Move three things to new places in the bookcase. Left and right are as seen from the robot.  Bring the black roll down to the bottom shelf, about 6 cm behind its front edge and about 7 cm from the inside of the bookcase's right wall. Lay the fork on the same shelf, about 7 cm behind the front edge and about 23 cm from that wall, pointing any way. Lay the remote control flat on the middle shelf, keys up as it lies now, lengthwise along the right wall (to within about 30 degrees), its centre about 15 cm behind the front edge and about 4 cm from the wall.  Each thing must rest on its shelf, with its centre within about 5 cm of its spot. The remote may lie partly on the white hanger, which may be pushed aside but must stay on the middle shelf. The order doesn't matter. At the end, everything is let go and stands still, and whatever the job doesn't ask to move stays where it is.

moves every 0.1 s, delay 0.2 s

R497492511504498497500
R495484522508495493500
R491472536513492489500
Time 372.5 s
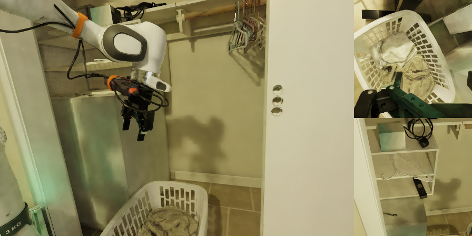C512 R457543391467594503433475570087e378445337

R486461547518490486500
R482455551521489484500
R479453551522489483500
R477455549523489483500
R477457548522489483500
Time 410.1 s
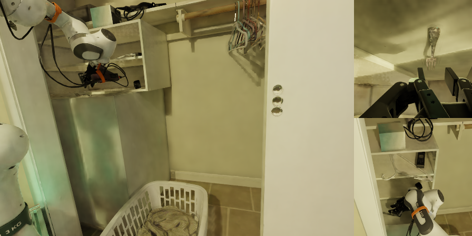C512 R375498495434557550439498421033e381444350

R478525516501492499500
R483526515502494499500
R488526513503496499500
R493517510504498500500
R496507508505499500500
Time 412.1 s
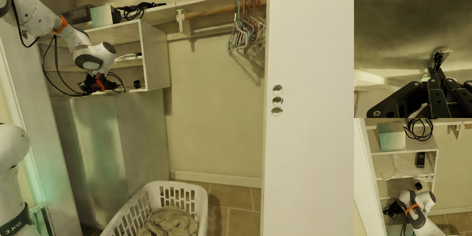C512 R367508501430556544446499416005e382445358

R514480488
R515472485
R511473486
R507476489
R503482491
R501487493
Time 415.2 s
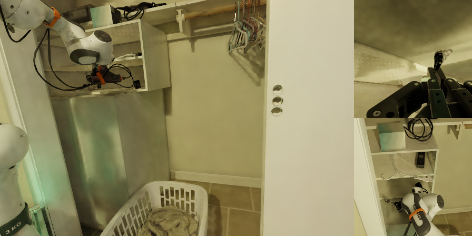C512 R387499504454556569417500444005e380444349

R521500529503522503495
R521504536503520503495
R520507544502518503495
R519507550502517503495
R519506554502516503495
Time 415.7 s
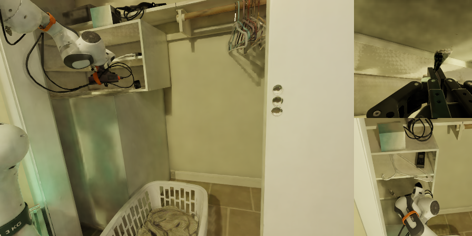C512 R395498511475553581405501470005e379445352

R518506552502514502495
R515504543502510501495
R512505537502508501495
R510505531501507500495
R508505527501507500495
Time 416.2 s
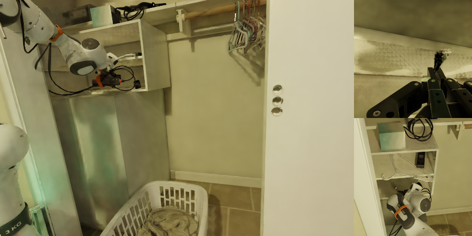C512 R401500525488551585401499487005e380447365

R506504522501506500495
R504506519501504500495
R504507516501503500495
R505507515501503500495
R505508514501503500495
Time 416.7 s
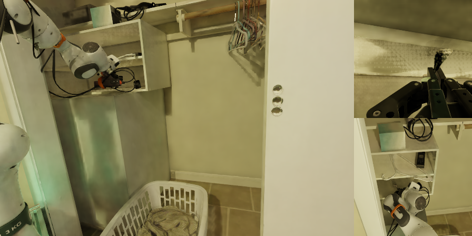C512 R402502532494550586400499494005e381449372

R504508515501503500495
R503507514
R503505512
R503504510
R503502508
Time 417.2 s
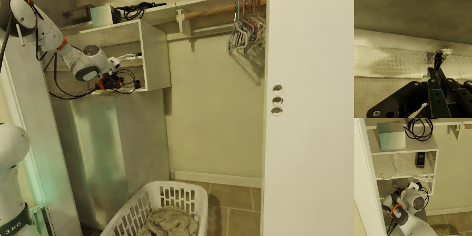C512 R403504534496550587400499496005e382450375

R503503507
R503503507
R503503507
R503503506
R503503505
R502504503
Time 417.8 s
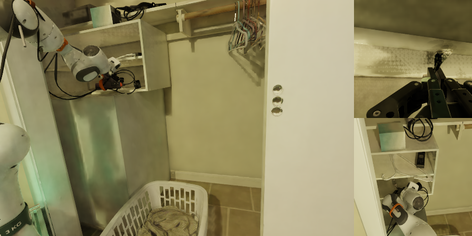C512 R403504536496549587400499497005e382450376

R502504501
R502503499
R502503498
R501503498
R501503498
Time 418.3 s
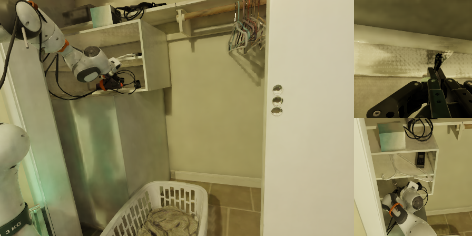C512 R403504537497549587400499497005e382451377

R500503498
R500503498
R500503498
R500503498
R500503498
R500500498
R500497498
R500496498499500500530
R500496497499500500530
R499496497500500501530
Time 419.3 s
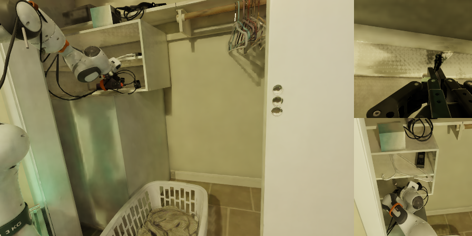C512 R404504537497549587400499497005e382451377

R499493497501500501516
R499486488
R499481478
R500475468
R500470459501499501500
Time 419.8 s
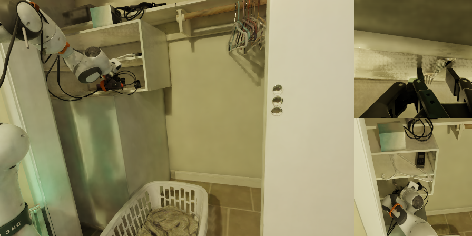C512 R404505537497550586400499497036e382451377

R501463451501496501500
R502458446500495501500
R504457445501494501500
R504459446501493500500
R501470458501495500500
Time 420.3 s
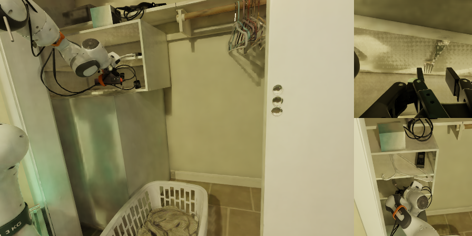C512 R406497528496550586400499496036e381447367

R498481471501496500500
R495489482502497499500
R495493488
R496493491
R496491491
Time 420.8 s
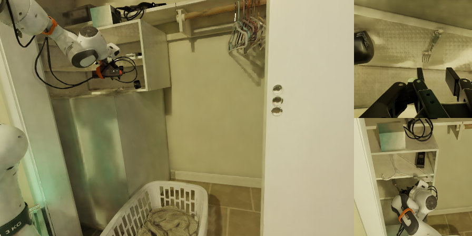C512 R408490518492551586400498492036e380445356

R496490492
R496492492
R496495494
R497498497
hold
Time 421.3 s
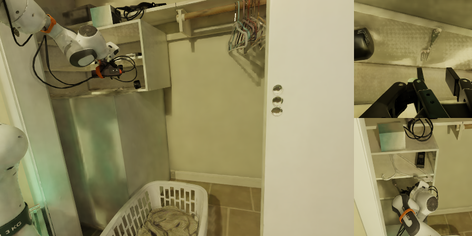C512 R407488516492549586400500490036e379445354

R500502502
R501502503
R501501503
R501501503
R500500503
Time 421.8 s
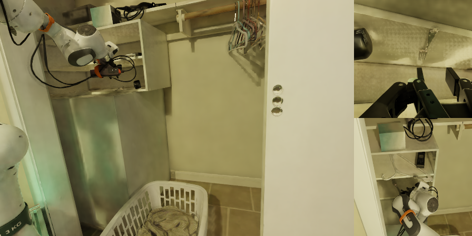C512 R407488515491549586401499490036e379445353

R500500503
R500500503
R501500503
R501500503
R501500503
R501500503
R501500503
R501500503
R501500503
R501500503
R501499503
R501498502
R501498502
hold
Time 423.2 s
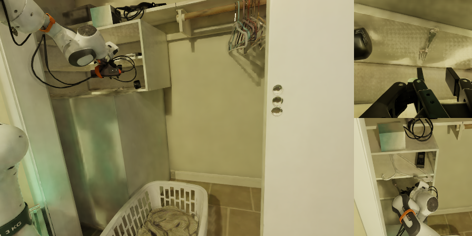C512 R407488516491549586401499490036e379445354

done
